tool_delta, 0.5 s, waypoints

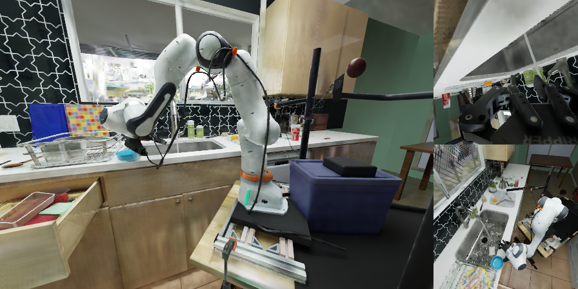R -328 182 863, 34 48 81, -84 -23 49, 36. Camera 266, 0 22 97, 100 0 0

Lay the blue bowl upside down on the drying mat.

R579528368474498496501
